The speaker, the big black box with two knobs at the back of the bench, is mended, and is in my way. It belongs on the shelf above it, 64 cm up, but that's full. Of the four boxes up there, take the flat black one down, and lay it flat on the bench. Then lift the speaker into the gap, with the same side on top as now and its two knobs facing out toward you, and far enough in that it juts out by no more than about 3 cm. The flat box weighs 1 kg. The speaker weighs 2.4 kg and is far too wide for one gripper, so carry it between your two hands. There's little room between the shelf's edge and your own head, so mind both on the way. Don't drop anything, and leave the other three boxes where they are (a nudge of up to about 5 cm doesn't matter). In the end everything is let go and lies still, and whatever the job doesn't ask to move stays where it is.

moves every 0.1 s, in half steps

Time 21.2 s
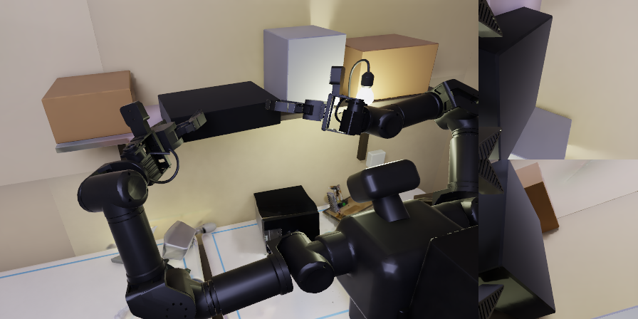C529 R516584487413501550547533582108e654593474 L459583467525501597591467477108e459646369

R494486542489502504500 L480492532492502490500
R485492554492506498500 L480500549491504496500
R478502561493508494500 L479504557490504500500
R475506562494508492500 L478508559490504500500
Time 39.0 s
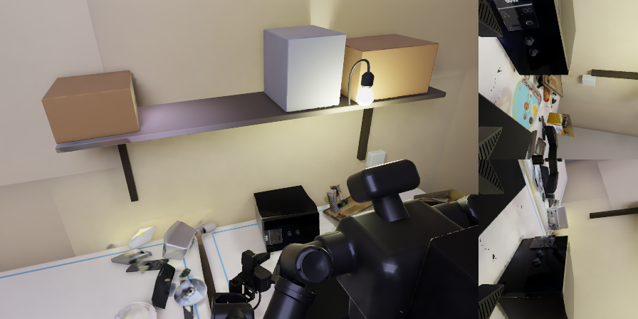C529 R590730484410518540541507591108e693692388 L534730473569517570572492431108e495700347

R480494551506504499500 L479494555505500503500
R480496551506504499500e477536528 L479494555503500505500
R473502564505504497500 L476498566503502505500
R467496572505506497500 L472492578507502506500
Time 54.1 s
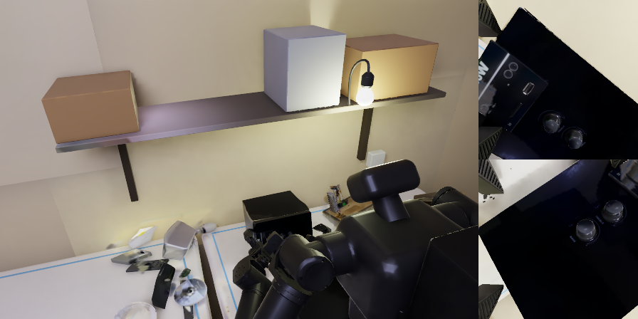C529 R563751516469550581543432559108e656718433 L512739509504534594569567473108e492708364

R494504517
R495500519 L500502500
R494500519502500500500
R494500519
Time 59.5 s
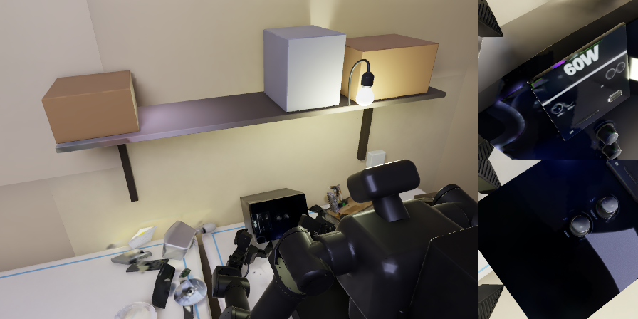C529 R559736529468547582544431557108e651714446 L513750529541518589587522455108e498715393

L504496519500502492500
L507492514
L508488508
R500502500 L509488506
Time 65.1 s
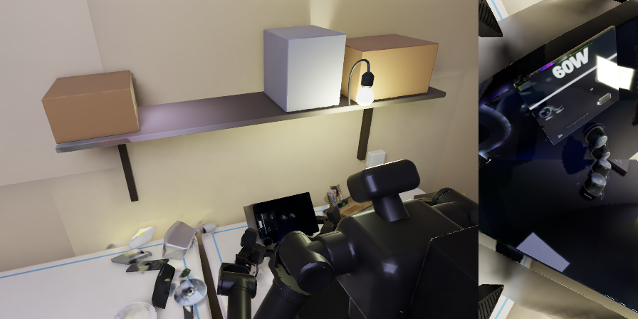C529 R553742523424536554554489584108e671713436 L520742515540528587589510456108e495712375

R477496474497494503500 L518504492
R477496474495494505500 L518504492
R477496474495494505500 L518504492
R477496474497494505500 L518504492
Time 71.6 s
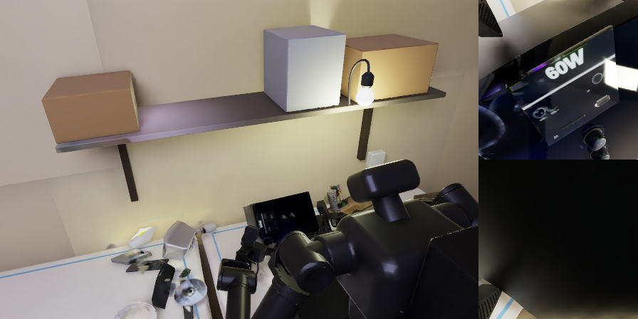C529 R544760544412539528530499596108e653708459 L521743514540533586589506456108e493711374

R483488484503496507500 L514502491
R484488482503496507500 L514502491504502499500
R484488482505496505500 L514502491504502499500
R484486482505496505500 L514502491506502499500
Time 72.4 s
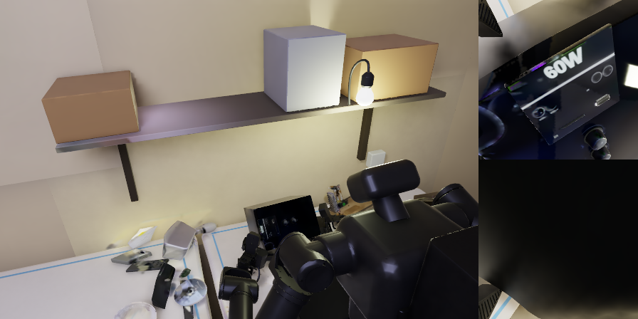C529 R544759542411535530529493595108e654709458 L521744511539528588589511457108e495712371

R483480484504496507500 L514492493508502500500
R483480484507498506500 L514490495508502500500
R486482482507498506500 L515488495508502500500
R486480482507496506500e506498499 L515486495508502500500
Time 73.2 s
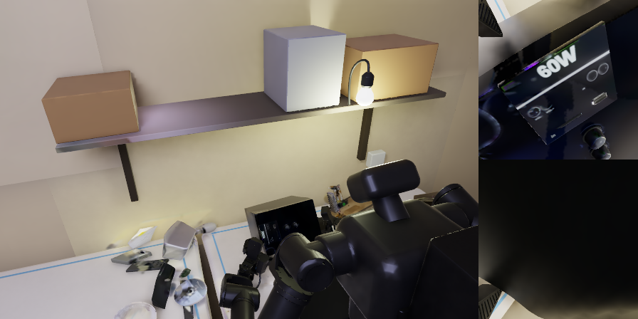C529 R545757541411531533530486594108e657709456 L522744508538523589589516457108e497712368

R484468480506496508500 L514478491511502498500
R485464476508496508500 L515474487511502498500
R486458472508496508500 L516470483510502500500
R488454471508496508500 L518464484512502501500
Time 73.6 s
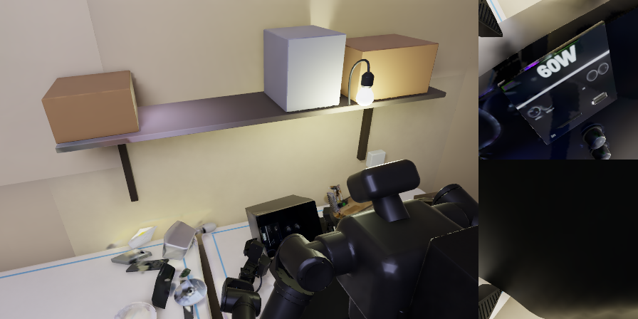C529 R546754538410528534530482594108e660709455 L523742505538519590589519458108e498712366

R488452471506496508500 L516462483512504501500
R487456468506496508500 L517464481510504500500
R487454468506496508500 L515464481510502500500
R489456467506498508500 L515464481510502500500
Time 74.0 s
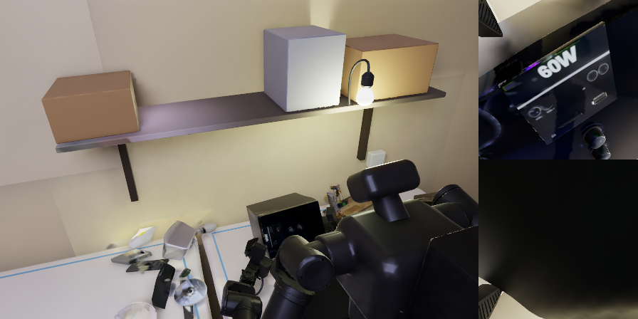C529 R547749535410526535530478593108e664709452 L524738502538515591589522459108e498711362

R489454469506498508500 L515462481510504500500
R489454469506496508500 L517462481510504500500
R489454469506496508500 L517462481510502500500
R489456469507496506500 L517464481510502502500
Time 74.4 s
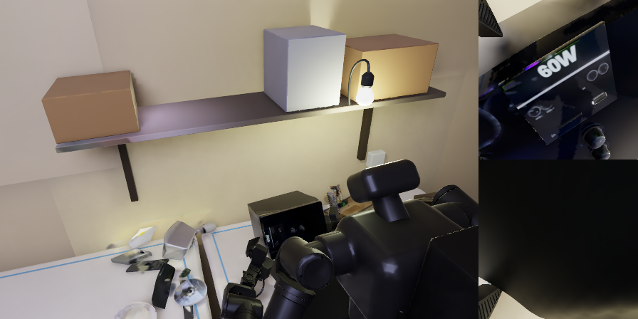C529 R548743532410523537531474592108e668709450 L525734498538512592588524460108e498709358

R487466474505496505500 L515472489508504502500
R486476480503496507500 L513478497506504499500
R486482482501496506500 L511484498504504499500
R483482484501496506500 L511484498
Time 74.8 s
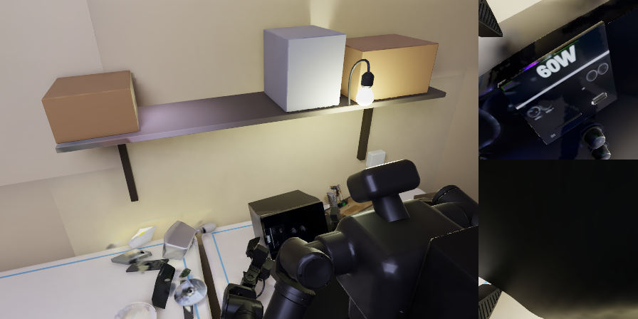C529 R548742531410523537531473591108e670708450 L525733497538511592588525460108e498708357

R483482484501496506500 L510482500
R483480484501496506500 L510482500
R483480484501496506500 L510482500
R483482484501496506500 L510482500
R483482484501496506500 L510482500
R483480484501496506500 L510482500
R483480484501496506500 L510482500
R483482484501496506500 L510482500
R483482484501496506500 L510482500
R488466479501496506500 L516468493506502499500
R494452472501496506500 L519454488506504499500
R499438469501496506500 L524440485506504499500
R499436467501496506500 L524438483
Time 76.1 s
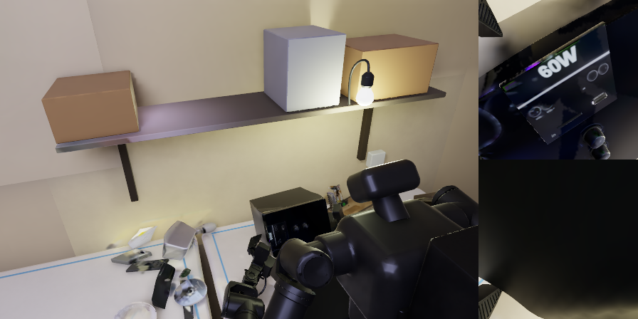C529 R550736529410523537531473591108e675707449 L527727495539511592588525460108e497706354

R502432466503496507500 L525436479
R502430464503496507500 L526434477
R505428462501496504500 L528430478506504499500
R507426463 L528428478506504499500
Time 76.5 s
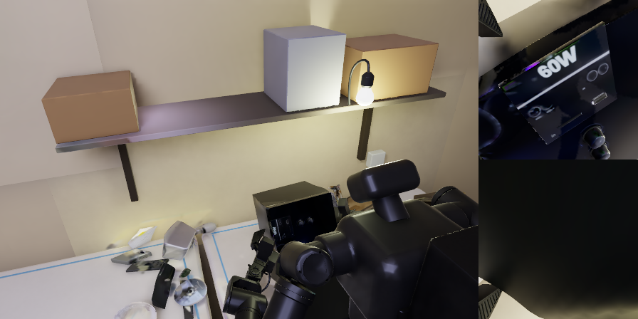C529 R553726525410523538532473591108e682703447 L530717491539510592588526460108e496702348

R507424461503496507500e528488484 L528426476504504499500
R505426460503498507500e526490484 L528428476
R505428460501498506500 L528428476506504499500
R505426462501496506500 L528426476506504499500
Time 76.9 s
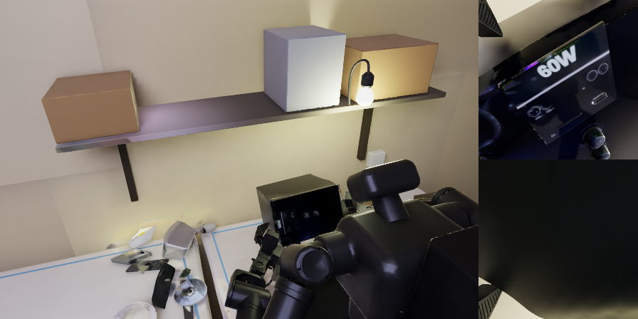C529 R557714520411522539533472590108e688700446 L534706487540510591588526459108e495698344

R504422464501496504500 L528424478506504499500
R504420464503496505500 L525424479506504499500
R501418467503496507500 L523420483506506501500
R499418471503498505500e509494498 L520420484504506501500
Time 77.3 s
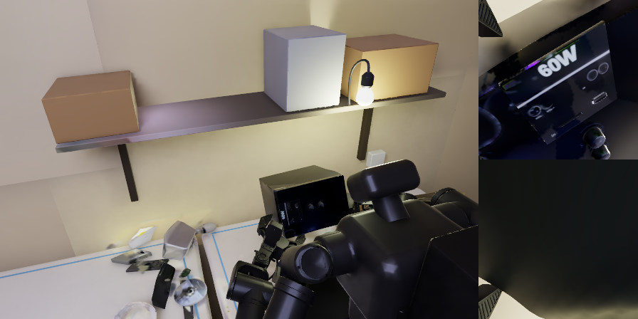C529 R560702517411521540534471590108e692696446 L536693484540509591587526459108e494695341

R496414474503498505500e501498502 L517418490506506501500
R493414476503498507500 L514414491508508500500
R490410481503498507500 L509410496508508500500
R487406485505498505500 L506408499508508502500e465494527
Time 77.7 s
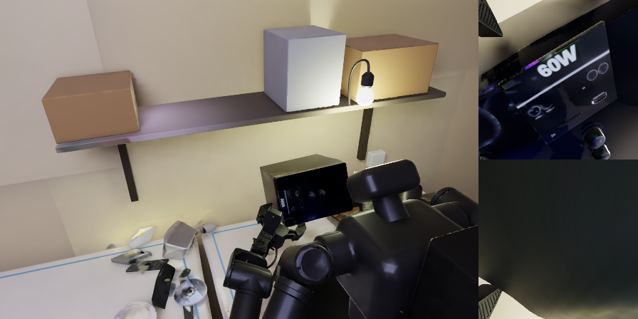C529 R560688516412521542536471589108e691695449 L536680483543508590586526457108e491694343

R481406483505498505500 L501408496510508502500e464490524
R476408478505498505500 L498410491510508502500
R473414467505498505500 L494416480508506502500
R468416460505496505500e443516540 L492418472510506502500
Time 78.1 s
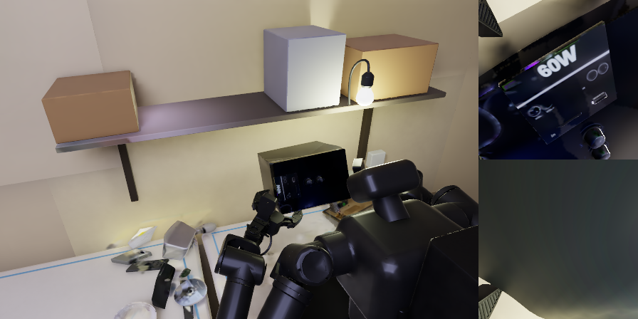C529 R558673514413519545538469587108e685696457 L533666482545507589585527455108e487693346

R462424450503494505500e432516544 L488426462508504502500
R458430443501494504500 L484432455506504501500e508486475
R457434439503494505500 L483438451505502503500e514482468
R455438436503492505500 L481444450505502503500
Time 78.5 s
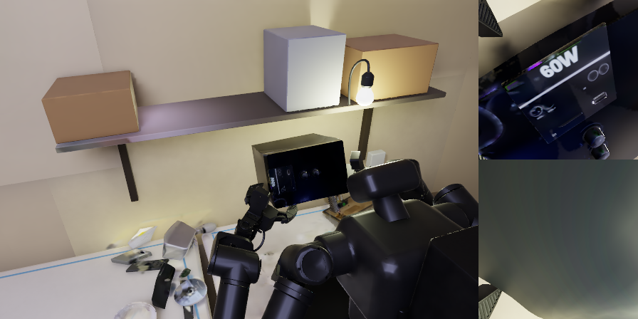C529 R552662507413519546539468587108e669698466 L527654473545505589585528455108e489691342

R457444439501492504500 L480450452
R457446439501492504500e410488545 L482452455
R460450443501492504500e417480540 L483456457
R459454447501492502500 L484460461504500501500e514484476
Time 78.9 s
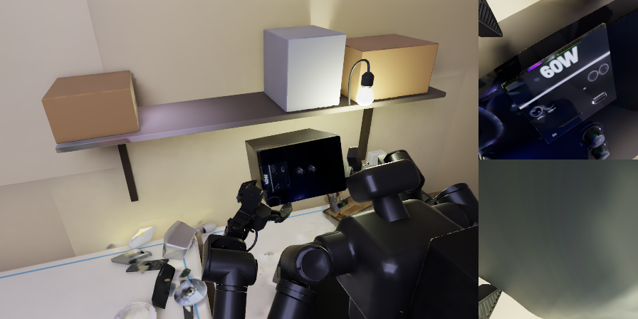C529 R546654498413518546539467586108e652696474 L521646465545504589585529456108e493691338

R460458450500492502500 L486462464e509480478
R462456450499490504500e434466530 L487460466
R463452456499490504500e468448540 L488456471501500502500
R461450458498488501500 L486454474
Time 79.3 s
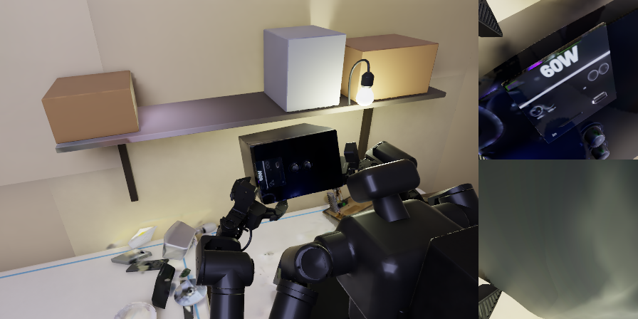C529 R540645493412517545537466586108e640689480 L517638459543504590586530458108e493687335

R461442464498488501500 L487446478501498502500
R460438468498486501500e499418549 L488442481501496502500
R460434470498486501500e506410546 L488438483501496502500
R461434472500488500500 L488438483500496502500
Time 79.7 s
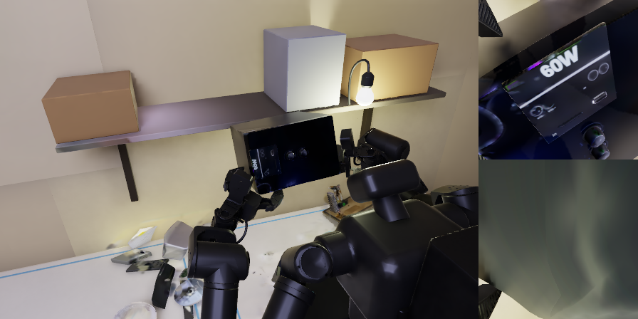C529 R534633490410516540533467588108e639673489 L512626455539503592588530462108e487681335

R462432471498488500500 L490436483500496502500
R462430471498488501500e494412525 L490432483500496502500
R464428471498488501500e505406524 L489430485
R469428472498492500500 L491430488
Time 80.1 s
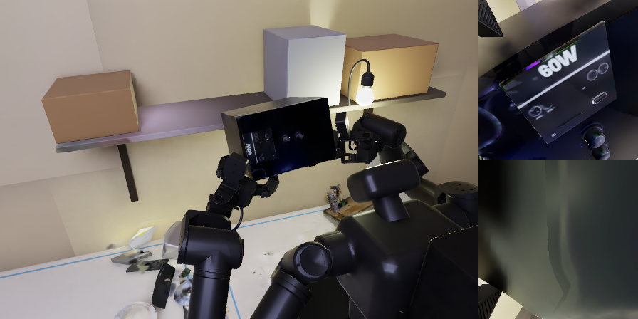C529 R528620488408517536529467590108e637656493 L507613452535504594589530466108e480670336

R474428471 L492430490
R476428472498496501500e491410504 L492426490
R480428473496500501500e498406500 L493426494498508500500
R485428476496502499500 L495426497498512500500
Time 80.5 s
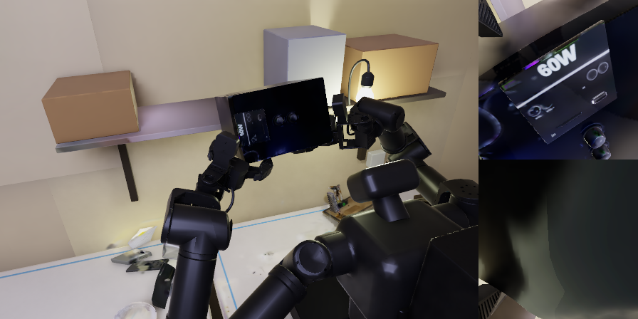C529 R525607486409518538531468590108e636639494 L503600451536506593588529464108e472659342

R479428477496502501500 L488426497498512500500
R471430475496502501500 L482428496498512500500
R460438478e482420479 L473434500499510498500
R451444480496500501500e485422478 L467440501500508498500
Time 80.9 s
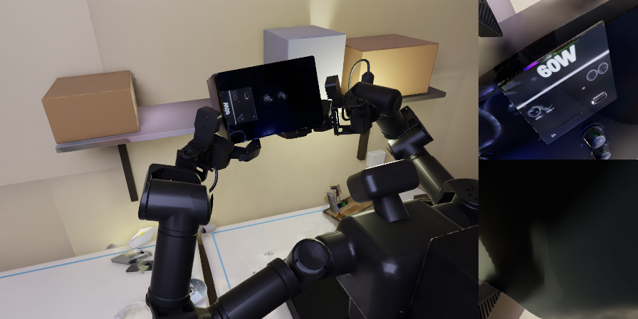C529 R519595484411519541534470589108e632625491 L496587451541507591587528459108e465650351

R442454484 L460450503
R433460487496496501500 L454456502498504500500
R430466490496494501500 L454462506
R434468493496494501500e480446471 L457462508
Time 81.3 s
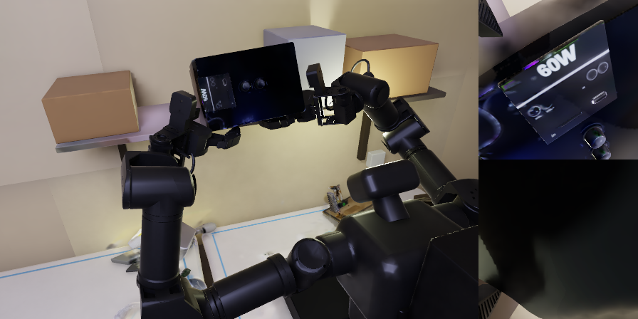C529 R507588485411520540534472590108e625616487 L484580451540509591587527459108e461644360

R444476503496496499500e496448474 L467472519499504498500
R456480514496498499500 L476478531498506500500
R464492524 L484488541498506500500
R471498526 L492492543498506500500
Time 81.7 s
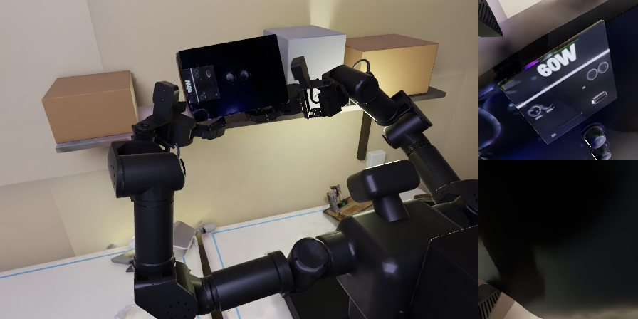C529 R499586491411521540534473590108e624610484 L476577458540511591587525458108e459640367

R475500527496498501500e508484494 L497496547498506500500
R477504528494498501500e510480492 L499496547500506500500
R479500528 L501496548500508500500
R479498528496496501500 L499496547500508502500
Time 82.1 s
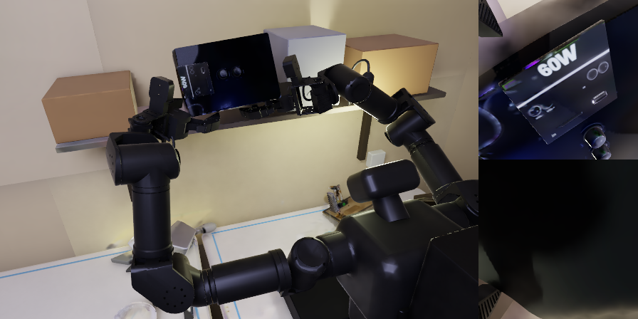C529 R496588500411522540534475590108e625608483 L472578467541512590587524457108e458639372

R479500522 L501496541500506500500
R480498516 L504494534
R481496510e498484491 L506492528
R486496499e504482491 L510492517501506502500
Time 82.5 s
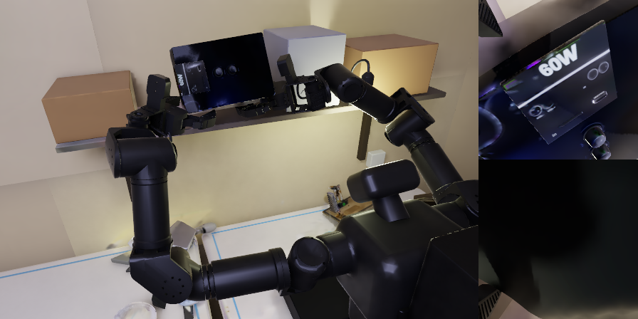C529 R493589506411523540534476591108e625607483 L470579473541513590587523457108e458638376

R490494498498498500500 L513492515501506502500
R490492498 L513488515502506500500
R488492497 L513490515502506500500
R486494497 L513490515502506500500
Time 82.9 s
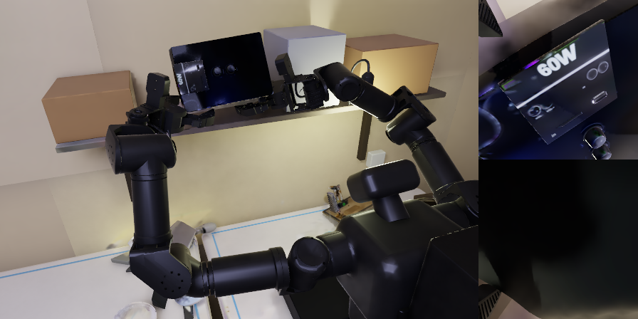C529 R492589508412524540535476591108e625606482 L469579476542514590587522456108e458637378

R487492495 L511490513502506500500
R487492495e502486492 L513490513501506502500
R488492491e504484491 L514490509503506503500
R493490488 L519488506504506501500
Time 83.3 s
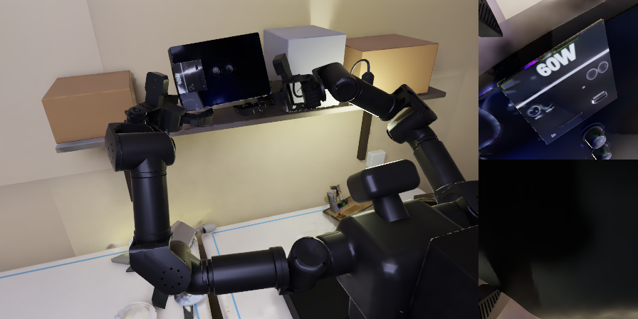C529 R491590511412524541535475590108e625604481 L468580478542514590587523456108e458636379

R493490484497496503500 L520488503504506501500
R494490482497494503500 L518488500502506500500
R492490482497494503500 L518488500502506500500
R491490484 L518488500504506501500
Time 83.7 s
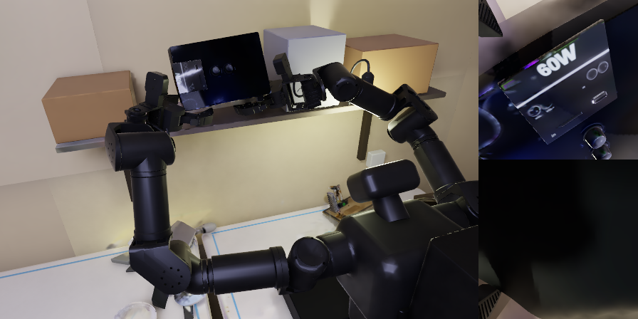C529 R492589511412524540535476591108e625604481 L468579478542514590587522456108e458636379

R491490484 L518488500504506501500
R492490482 L518488500
R492492482 L518490500
R492492482 L518490500
R492490482 L518490500
R492490482 L518488500
R492490482 L518488500
R492490482 L518488500
R491500484496496501500 L518496502500504500500
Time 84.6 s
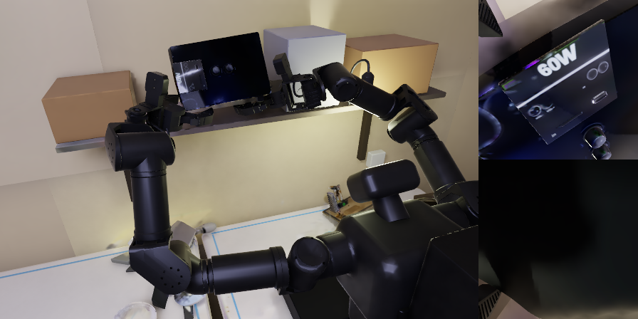C529 R492590511412524540535476591108e625604481 L468580478542514590587522456108e458636380

R491510484491496502500 L518502504496504499500
R491518486489496502500 L517506506492506500500
R493516486489496502500 L517506508492506500500
R493510484489494502500 L519500506496506499500
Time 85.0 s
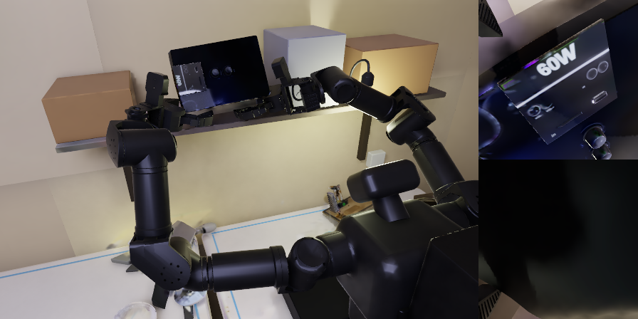C529 R491595511412528539535481592108e625606482 L467583479542519589587518455108e458635381

R491506484491494502500e503494497 L518498504498506500500
R493502484491494502500e505490495 L518496502498506500500
R495500485496496501500 L519496505498506500500
R495496486496496501500 L519494505498506501500
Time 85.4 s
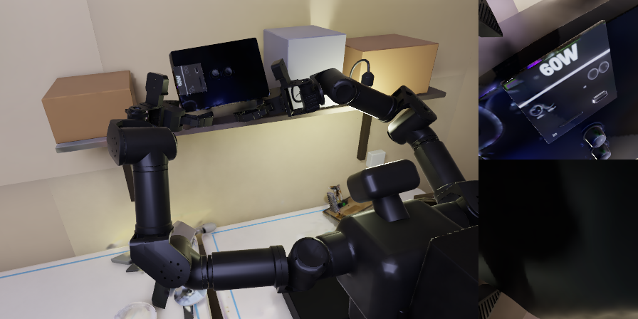C529 R491598511412530537534485593108e626606482 L467584480542522588587516454108e458635382

R493498486495496503500 L518496504
R493498488493498503500 L515496506498506500500
R494498488494498501500 L513498507496506499500
R494498488494498501500 L512500509497506497500
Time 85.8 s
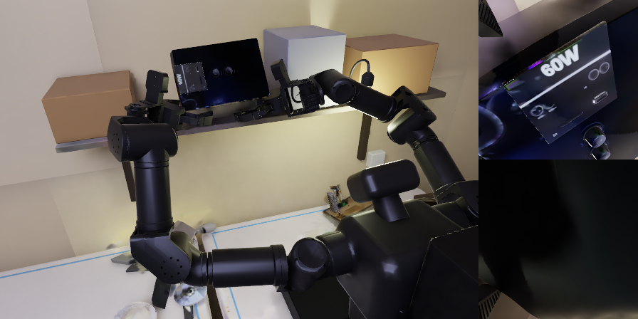C529 R491599511412531537535488593108e625606482 L467584481543523587587516453108e458633384

R494498490 L510500509497506497500
R494498490496498501500e502488492 L508502508494504499500
R496500493494498501500e504486493 L508502510494504499500
R501498496498500501500 L508502508
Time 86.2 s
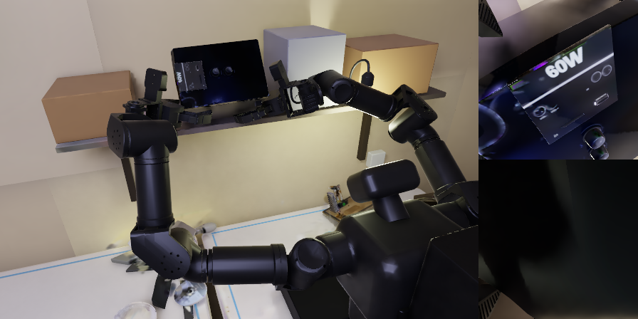C529 R491600511413533536535490593108e626605481 L467584481544525586587514452108e458632386

R502498499 L507502506
R504502499501498504500 L505500505
R505508503 L503500505499500498500
R511510505500500502500 L503498505
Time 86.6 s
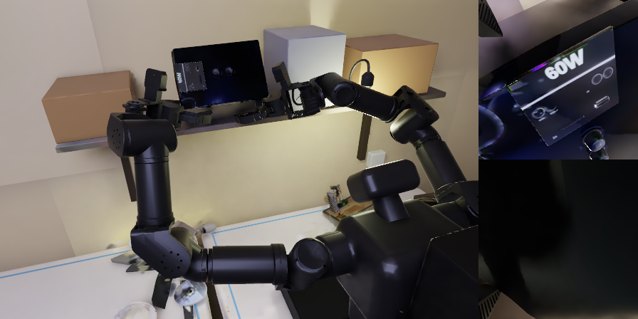C529 R492600511412530537535489593108e628606483 L467585482545526586586512451108e458632386

R518510504 L501498504
R521510507 L501496504
R520510511500502500500 L500496502
R518510512 L500496502
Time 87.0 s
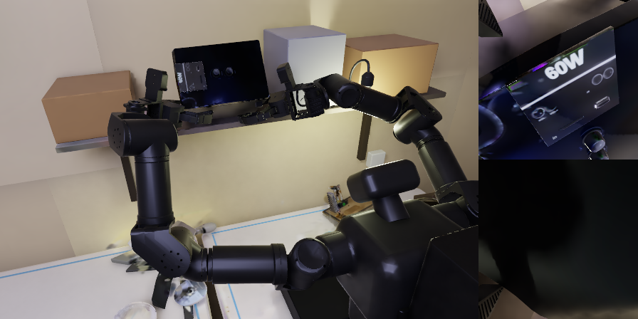C529 R495600510411529537535488593108e631606484 L468585482545526585586512451108e458632386

R518512512e518496502
R521512515e520496501
R522512520
R514512518
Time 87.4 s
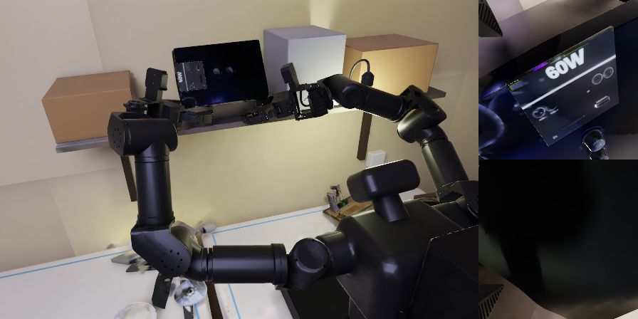C529 R497600510411528537535488593108e634606484 L468585482545526586586512451108e458632387

R507514514
R506514512
R505514514
R507512514
R507512514
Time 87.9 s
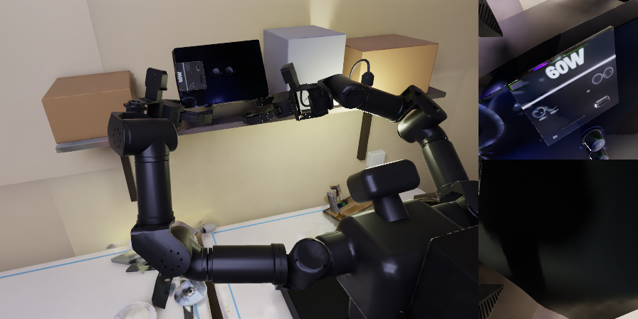C529 R497600510412529537535488593108e634606484 L468585482545526586586512451108e458632387

R505510514
R502508509
R501504504
hold
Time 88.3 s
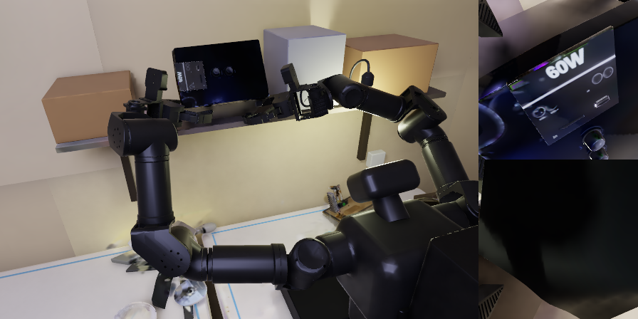C529 R498601512412529537536489593108e635606484 L468585482545526586586512451108e458632387

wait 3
R506498491500504502500
R510494482498506501500
R509490469498504501500
R510484467500504502500
